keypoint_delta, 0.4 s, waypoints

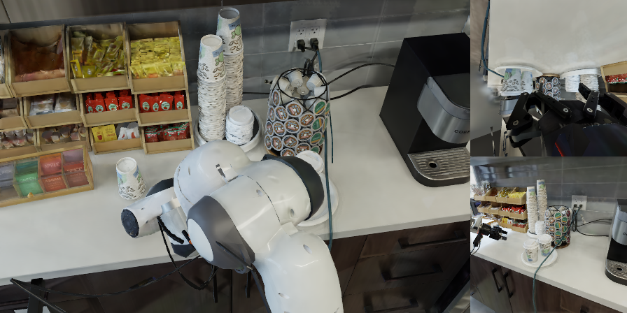R -48 1040 816, 55 49 68, -77 -2 63, 88. Camera 1138, 0 74 67, 100 0 0

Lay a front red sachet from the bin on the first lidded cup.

R443505533477500537463501502
